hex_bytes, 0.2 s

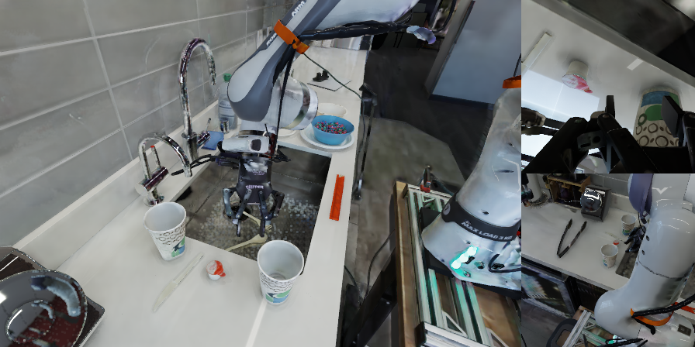R 3 443 366, -4 79 -62, 98 16 15, 50. Camera 692, 4 61 79, 100 -6 0

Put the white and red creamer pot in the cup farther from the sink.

75A7688617519326CE6FD
